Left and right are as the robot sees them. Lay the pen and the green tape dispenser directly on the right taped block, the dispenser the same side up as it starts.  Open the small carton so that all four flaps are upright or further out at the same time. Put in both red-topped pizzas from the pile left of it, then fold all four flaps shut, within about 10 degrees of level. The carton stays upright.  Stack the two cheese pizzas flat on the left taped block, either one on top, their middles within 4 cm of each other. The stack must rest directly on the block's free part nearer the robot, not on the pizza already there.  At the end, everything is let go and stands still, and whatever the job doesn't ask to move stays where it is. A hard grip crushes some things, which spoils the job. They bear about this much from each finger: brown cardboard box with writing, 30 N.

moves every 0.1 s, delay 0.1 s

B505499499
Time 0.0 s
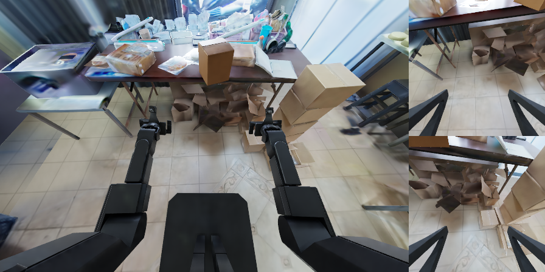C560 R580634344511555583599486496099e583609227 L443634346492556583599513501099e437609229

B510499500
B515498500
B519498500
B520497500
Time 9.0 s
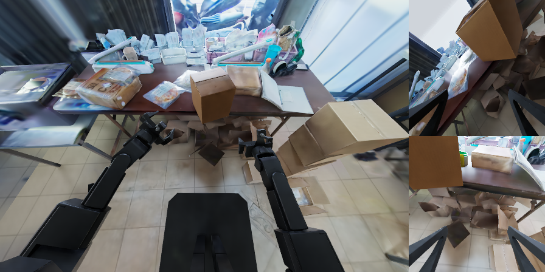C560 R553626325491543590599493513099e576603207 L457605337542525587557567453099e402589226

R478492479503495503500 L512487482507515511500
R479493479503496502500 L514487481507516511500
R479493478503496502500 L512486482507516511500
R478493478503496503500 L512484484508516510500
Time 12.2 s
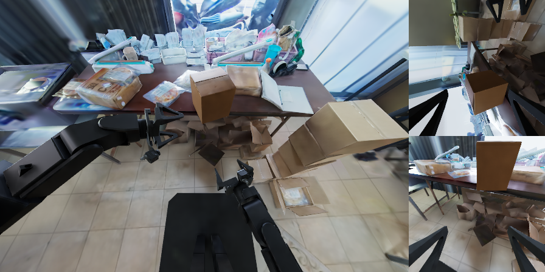C560 R522619291465526590593500536099e572592180 L479580311586537534466593486099e379561246

hold
B506499500
B511499500
B516499500
B519500500
B521500500
B521500500
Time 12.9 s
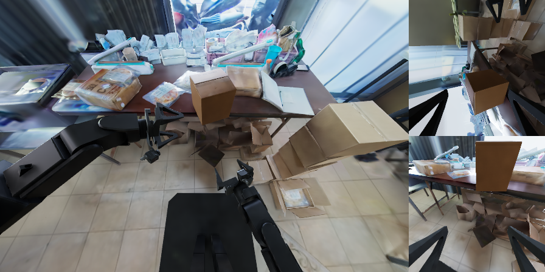C560 R523623288465526590593500536099e573596176 L481583308586537534466593486099e380565243

B521500500
B521500500
B521500500
B520501500
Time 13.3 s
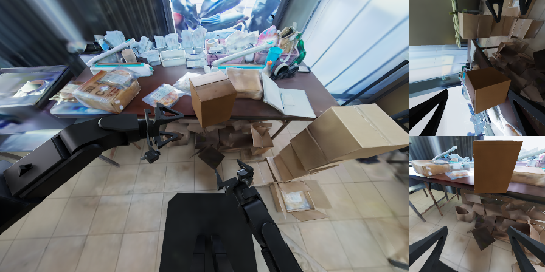C560 R523623288466526591594500535099e571595175 L481583308587537533465593487099e379565245

B520501500
B520501500
B520501500
B521501500
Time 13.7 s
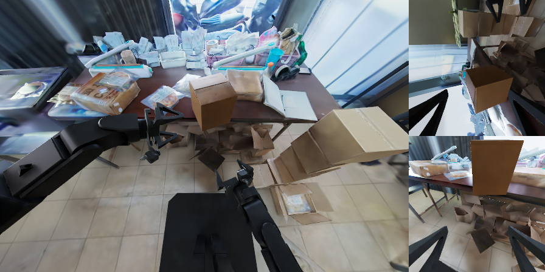C560 R523620287466526590593500536099e571593175 L480580307587537534466593486099e379562243

B521501500
B521502500
B521502500
B521502500
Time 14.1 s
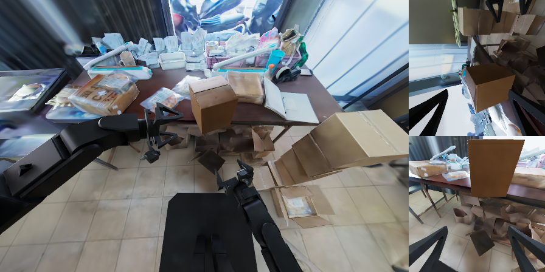C560 R524622287465526590593500536099e574595175 L481582307586537535466593486099e380564242

B521502500
B521502500
B520502500
B520501500
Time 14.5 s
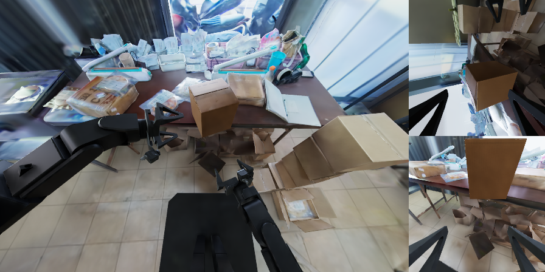C559 R521623290466526590593500536099e570595177 L479583310586537534466593486099e377565245

B520501500
B520501500
B521501500
B521502500
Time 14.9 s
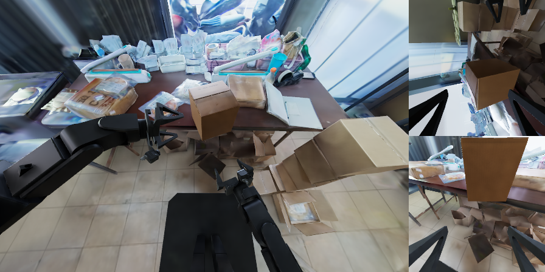C560 R523621288466526590594500535099e571594175 L481581308587537533465593486099e379563244

B521502500
B521502500
B521502500
B520502500
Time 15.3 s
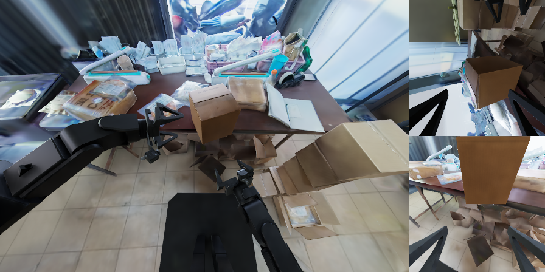C560 R521623288466526590594500535099e570596175 L479583308587537534466593486099e377565244

B520502500
B520501500
B520501500
B521501500
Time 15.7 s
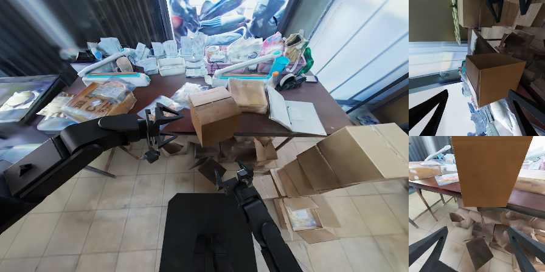C560 R520622288466526590594500535099e569594175 L478582308587537533465593486099e376564244

B521502500
B521502500
B521502500
B521502500
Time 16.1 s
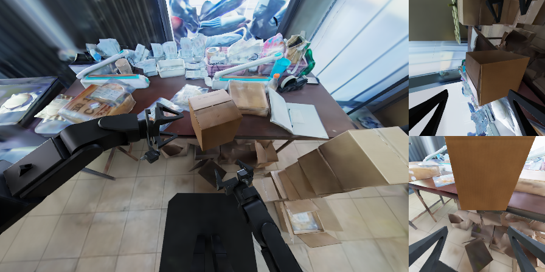C560 R522621291465526590593500536099e571594179 L479582311586537534466593486099e378563247

B521501500
B521501500
B520501500
B520502500
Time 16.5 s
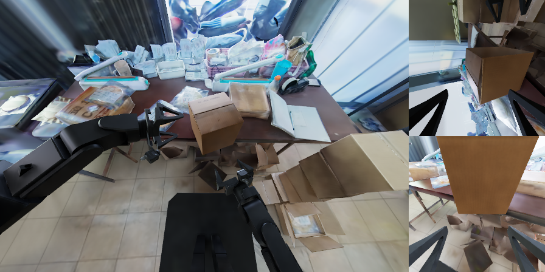C561 R524624287466526591594500535099e572597174 L481584308587537533465593487099e379566244

B520502500
B520502500
B521502500
B521502500
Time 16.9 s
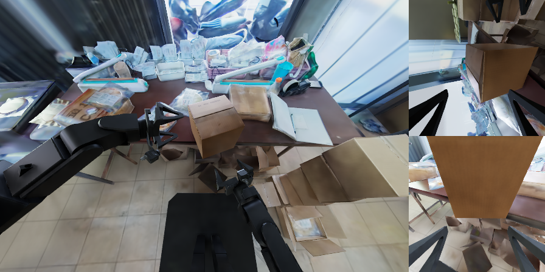C560 R522617292465526590593500536099e572589180 L479577312586537535466593486099e379559246

B521502500
B516501500
B511501500
B506501500
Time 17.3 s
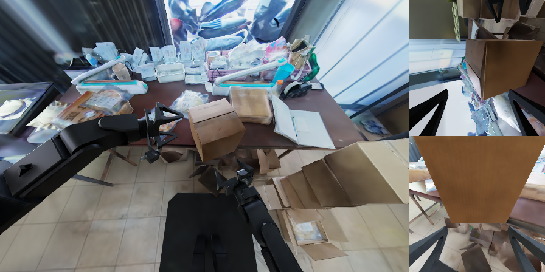C560 R523622288465526590593500536099e572595175 L480582308586537534466593486099e379564242

hold
hold
hold
R496500512 L506499503
R493501521 L511498506500501500500
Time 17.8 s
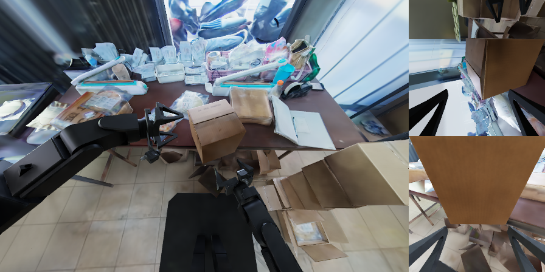C560 R523623289466526590594500535099e572595177 L481583309586538534465593486099e380564245

R493499522 L512495506
R494504517 L514496505
R494508512 L511499505500501500500
R494507514 L512498506
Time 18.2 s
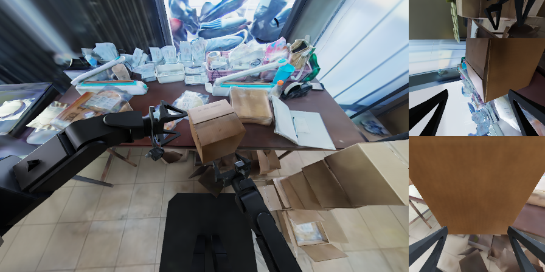C560 R522622296467525591594500534099e569599182 L485582310586539532464592487099e382566249

R494504512 L509497507
R496505508 L509499505
R496505505 L509499505500501499500
R496504505e504503509 L510498505
